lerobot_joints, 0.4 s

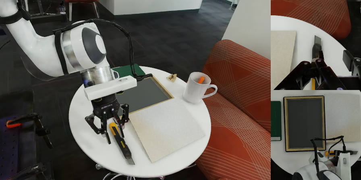R joints 3 17 -4 -143 -73 141 -29, 431 -117 81, 6 -63 -77, -100 -7 -3, 41. Camera 326 -390 551, 37 64 -67, 90 -43 9
{"j1.pos": 2.5, "j2.pos": 17.2, "j3.pos": -4.2, "j4.pos": -143.5, "j5.pos": -72.9, "j6.pos": 141.0, "j7.pos": -29.5, "grip.pos": 47}

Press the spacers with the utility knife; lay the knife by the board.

{"j1.pos": 2.6, "j2.pos": 15.8, "j3.pos": -4.0, "j4.pos": -143.8, "j5.pos": -70.1, "j6.pos": 139.1, "j7.pos": -32.6, "grip.pos": 46}
